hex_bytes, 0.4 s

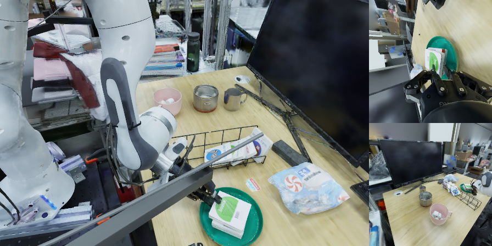R 86 618 355, 76 54 -36, -48 84 24, 34. Camera 667, 0 66 75, 100 0 0

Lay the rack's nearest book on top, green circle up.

8027AD6B27FD8078009E8
